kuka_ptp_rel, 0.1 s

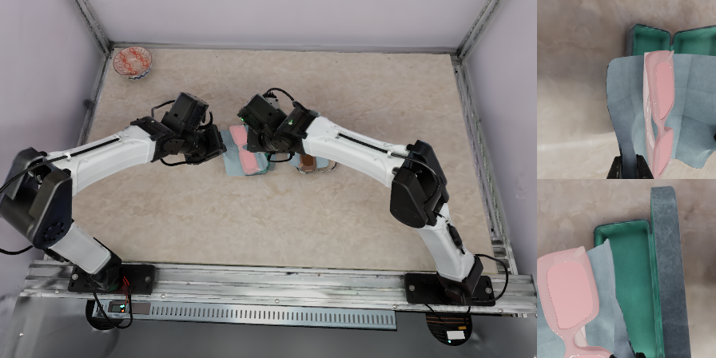R joints 57 131 116 -45 14 51, 340 51 116, 46 27 -84, 10 -96 -25, 8. L joints -34 93 59 -24 9 -53, 318 156 103, 34 -43 -84, 18 -84 50, 8. Camera -149 7 932, 42 3 -91, 3 -100 -1

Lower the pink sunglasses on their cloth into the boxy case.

R: PTP_REL {A1 -0.63, A2 1.32, A3 2.30, A4 -0.99, A5 -0.34, A6 -0.40}
R: GRIP(0.0)
L: PTP_REL {A1 0.55, A2 1.24, A3 1.59, A4 -0.62, A5 0.31, A6 0.29}
L: GRIP(0.0)
